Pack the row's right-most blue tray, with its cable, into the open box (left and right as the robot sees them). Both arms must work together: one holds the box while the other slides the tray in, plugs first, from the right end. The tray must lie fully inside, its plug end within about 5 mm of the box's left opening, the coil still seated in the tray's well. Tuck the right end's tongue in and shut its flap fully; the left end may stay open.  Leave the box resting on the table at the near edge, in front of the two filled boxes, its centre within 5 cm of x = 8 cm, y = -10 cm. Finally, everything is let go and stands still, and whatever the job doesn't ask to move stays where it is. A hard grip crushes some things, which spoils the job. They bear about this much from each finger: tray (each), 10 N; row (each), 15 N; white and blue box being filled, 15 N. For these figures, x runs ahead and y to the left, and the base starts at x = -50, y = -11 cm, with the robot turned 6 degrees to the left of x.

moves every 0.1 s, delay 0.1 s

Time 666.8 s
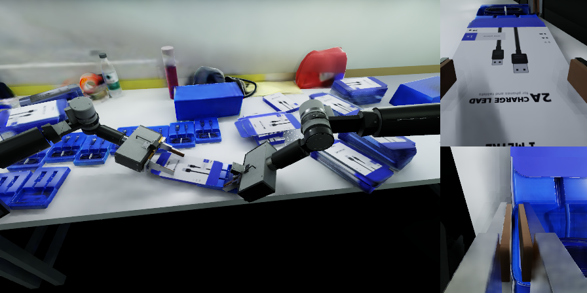C543 R506630343437576514521500598004e635550331 L469625362592530477475501403074e348597315 E500543

R494500501
R498500501
hold
hold
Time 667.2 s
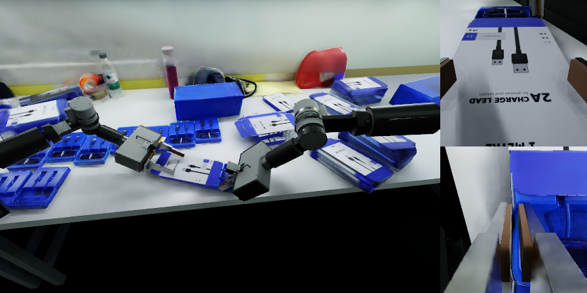C543 R503630344437576514521500598004e632551332 L469625362592530477475501403074e348597315 E500543

hold
R499500500500500500508
R499500500500500500508
hold
hold
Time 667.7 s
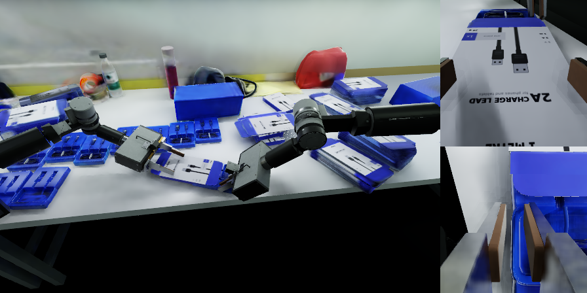C543 R503630344437576514521500598011e632551332 L469625362592530477475501403074e348597315 E500543

hold
hold
R503489500501498500540
R507477499501497499540
R508483503508485495540
